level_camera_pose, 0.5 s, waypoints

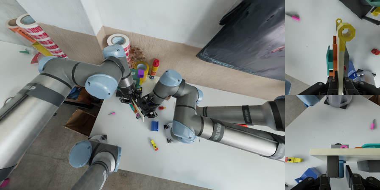R 51 552 99, -28 91 -30, -53 11 84, 33. L -18 511 157, 22 92 -31, 84 -2 54, 8. Camera 762, 7 92 38, 100 -7 0
R513638275472591470447511584033 L496628289522592469584498554008

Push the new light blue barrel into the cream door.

R536612284444578473486523596033 L496628289522592469584498554000
